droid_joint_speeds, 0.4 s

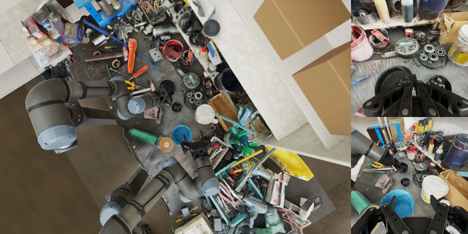R joints -82 -106 -115 -23 134 -52, 571 -174 185, 21 72 -66, 94 -33 -6, 87. L joints -101 -117 -123 8 95 -6, 597 78 58, 61 -3 -79, -7 -100 -1, 6. Camera 537 -90 1261, 0 3 -100, 85 -53 -1

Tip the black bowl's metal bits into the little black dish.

[0.00, 0.00, 0.00, 0.00, 0.00, 0.00, 0.00, 0.09, -0.16, -0.12, 0.52, -0.18, 0.20, 1.00]
